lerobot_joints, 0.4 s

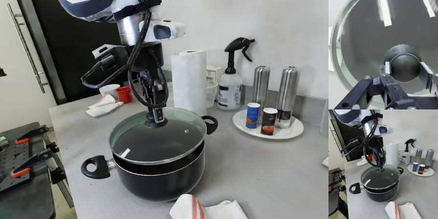R joints -20 17 -17 -124 9 142 -29, 457 -340 187, 2 1 -100, 25 97 1, 45. Camera 260 -671 372, 51 75 -42, 79 -60 -11
{"j1.pos": -20.0, "j2.pos": 16.9, "j3.pos": -17.3, "j4.pos": -124.0, "j5.pos": 9.2, "j6.pos": 142.1, "j7.pos": -29.3, "grip.pos": 51}

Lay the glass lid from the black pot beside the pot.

{"j1.pos": -19.2, "j2.pos": 14.7, "j3.pos": -18.1, "j4.pos": -123.7, "j5.pos": 7.0, "j6.pos": 139.1, "j7.pos": -26.8, "grip.pos": 6}
